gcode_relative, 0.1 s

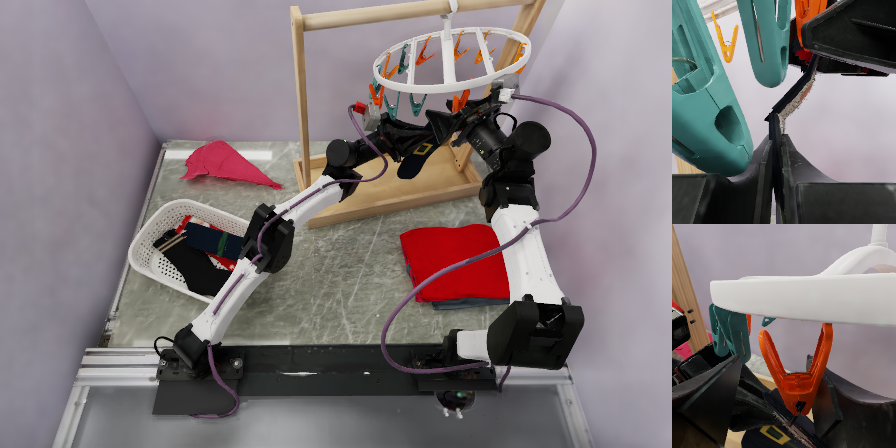R 418 -227 446, 80 56 21, 57 -82 -1, 53. L 431 -218 368, 3 -81 59, -100 -4 0, 7. Camera -176 5 957, 52 -2 -85, 0 -100 2

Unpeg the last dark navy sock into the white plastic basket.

T1 G91 G1 X0.3 Y0.1 Z0.0 A0.0 B0.0 C0.0 S52.4
T2 G91 G1 X0.0 Y0.0 Z0.0 A0.0 B0.0 C0.0 S0.0
